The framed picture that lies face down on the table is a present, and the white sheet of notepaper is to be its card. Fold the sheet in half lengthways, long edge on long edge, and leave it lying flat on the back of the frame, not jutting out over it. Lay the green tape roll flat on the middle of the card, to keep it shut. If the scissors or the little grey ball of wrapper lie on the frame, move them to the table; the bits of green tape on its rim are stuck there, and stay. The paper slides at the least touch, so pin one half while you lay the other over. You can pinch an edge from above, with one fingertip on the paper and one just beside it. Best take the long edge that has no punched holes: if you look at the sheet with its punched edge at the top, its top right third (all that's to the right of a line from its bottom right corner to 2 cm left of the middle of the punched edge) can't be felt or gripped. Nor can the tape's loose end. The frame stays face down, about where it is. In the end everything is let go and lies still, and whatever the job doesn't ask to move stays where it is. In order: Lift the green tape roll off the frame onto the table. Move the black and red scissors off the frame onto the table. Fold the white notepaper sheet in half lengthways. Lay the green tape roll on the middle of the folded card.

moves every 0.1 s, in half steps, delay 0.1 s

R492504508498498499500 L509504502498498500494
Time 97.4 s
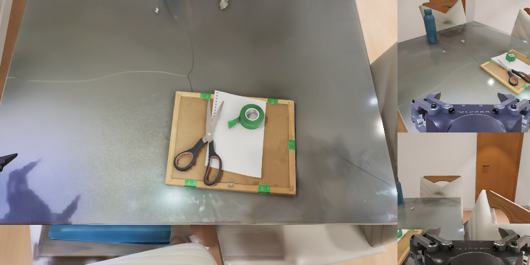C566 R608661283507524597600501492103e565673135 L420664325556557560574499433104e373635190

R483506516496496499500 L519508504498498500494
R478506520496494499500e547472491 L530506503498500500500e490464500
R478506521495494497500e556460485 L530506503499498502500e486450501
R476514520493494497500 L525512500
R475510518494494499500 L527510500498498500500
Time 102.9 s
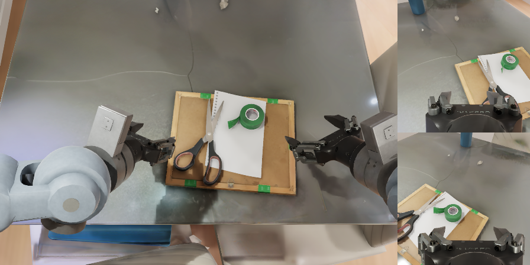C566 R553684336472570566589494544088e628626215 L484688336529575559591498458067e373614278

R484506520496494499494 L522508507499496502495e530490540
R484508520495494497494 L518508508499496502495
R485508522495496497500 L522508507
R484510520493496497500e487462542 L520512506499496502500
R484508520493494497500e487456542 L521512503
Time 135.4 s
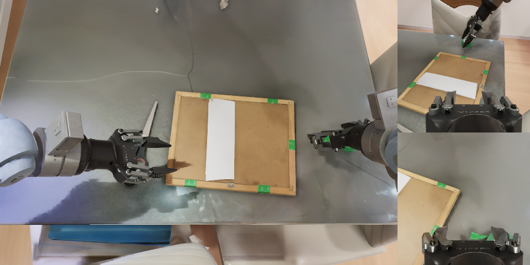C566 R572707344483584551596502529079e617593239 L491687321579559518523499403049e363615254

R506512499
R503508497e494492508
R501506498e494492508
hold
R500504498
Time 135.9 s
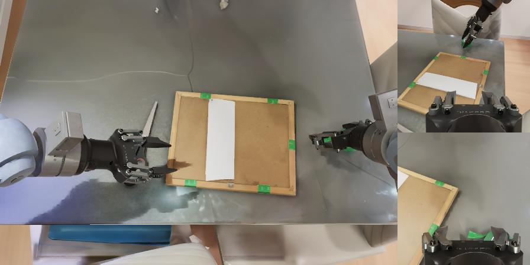C566 R573708345483584551596501529079e616592240 L491687321579559518523499403049e363615254

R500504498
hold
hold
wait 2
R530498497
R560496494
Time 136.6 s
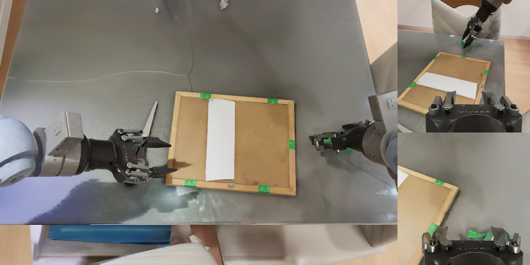C566 R573709344484585551596501529079e616592240 L491687321579559518523499403049e363615254

R572496493500502498500
R560508494
R552520496
R538534495
R516540496
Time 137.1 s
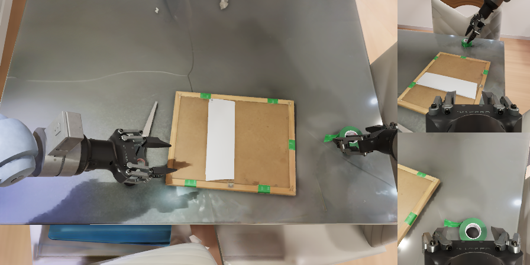C566 R586710343483585551595501530079e619593235 L491687321579559518523499403049e363615254

R501524498500500500460
R500508500500500498460
R502500501500500500460
R500500500500498500460
R504500499500500500460
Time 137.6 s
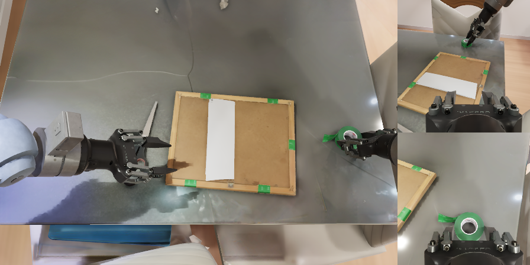C566 R588715343484585550595500530053e619595236 L491687321579559518523499403049e363615254

R502502500500500500460
R488468501
R471436500
R474448504
R486480503
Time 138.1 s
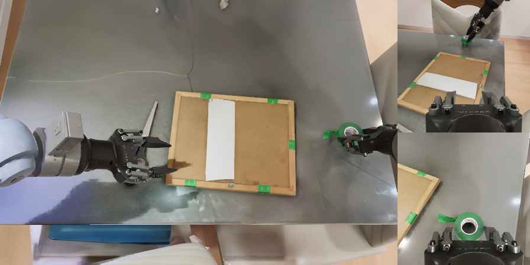C566 R586709342485585550596500530054e619592235 L491687321579559518523499403049e363615254

R499502496
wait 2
R469500499
R438500500
R416498501
R442498499
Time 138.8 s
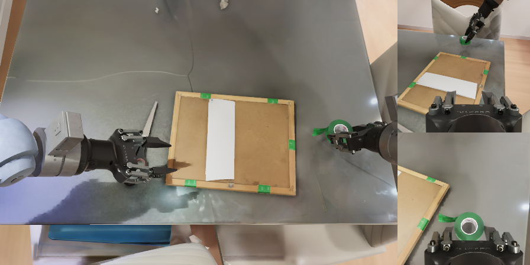C566 R580707343485585551596500529054e618591236 L491687321579559518523499403049e363615254

R445498501
R435496503
R416494501
R445496501
R445498501
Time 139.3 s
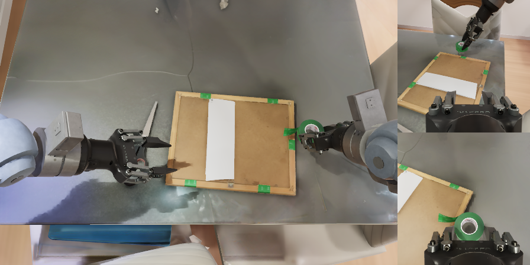C566 R564706343485585550595500530054e614591242 L491687321579559518523499403049e363615254

R435498503
R416496501
R445496501
R447496500
R437496502
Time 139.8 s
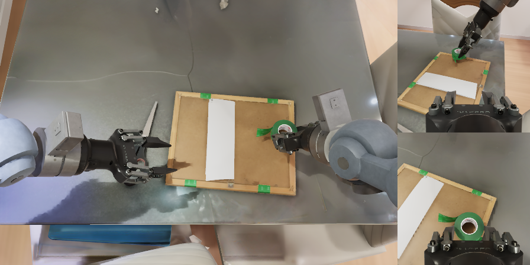C566 R549706343485585550595500530054e609591249 L491687321579559518523499403049e363615254

R416496501
R445498501
R447498500
R437496502
R416494501e472526531
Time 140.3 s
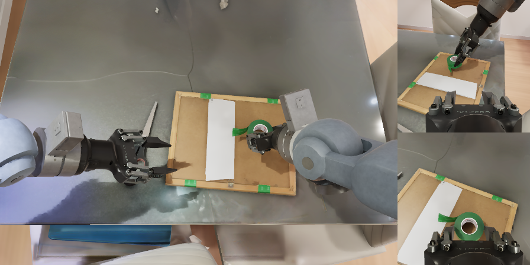C566 R534706343485585550595500530054e603592256 L491687321579559518523499403049e363615254

R447496500e488526517
R448510498
R439518502
R430518500
R466516502e491542512
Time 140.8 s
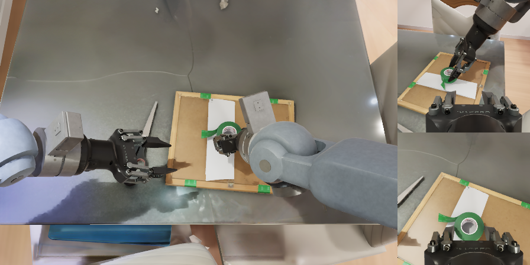C566 R518708343484585550595500530054e596598262 L491687321579559518523499403049e363615254

R491516504e508544500
R499512502499502502522
R497502503499502502522
R498500500500500500518
R498498500500500500506
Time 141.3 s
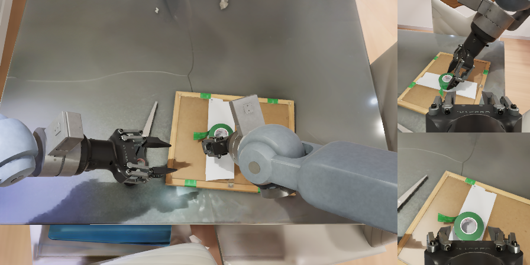C566 R516711343484585550595500530071e595604264 L491687321579559518523499403049e363615254

hold
R496498501
hold
R503464493
R507432484
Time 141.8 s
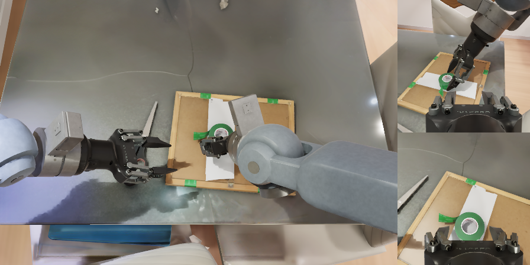C566 R516710342484585550595501530074e596603263 L491687321579559518523499403049e363615254

R514412482
R521420475e538464460
R529424475e541464456
R531426472
R519454483
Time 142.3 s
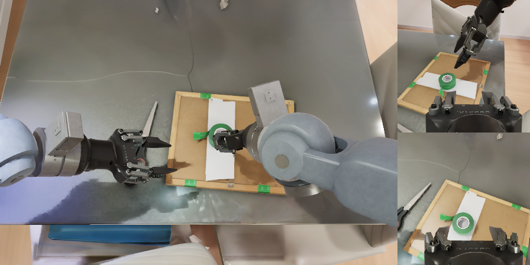C566 R521690337484585550596501529074e603593255 L491687321579559518523499403049e363615254

R503484495
R497502497
hold
hold
hold
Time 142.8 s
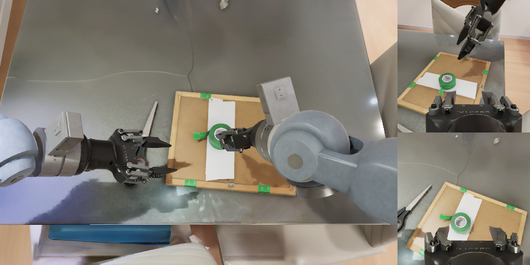C566 R523686336484585550596501530074e606590252 L491687321579559518523499403049e363615254

hold
hold
hold
hold
hold
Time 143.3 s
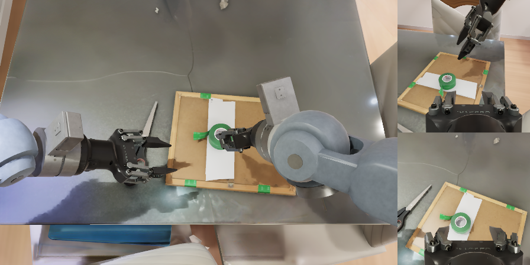C566 R523686336484585550596501530074e606590252 L491687321579559518523499403049e363615254

hold
hold
hold
hold
hold
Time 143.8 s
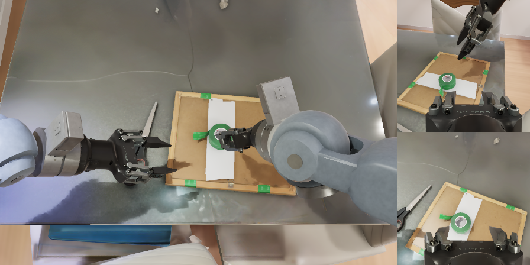C566 R523686336484585550595501530074e606590252 L491687321579559518523499403049e363615254

done
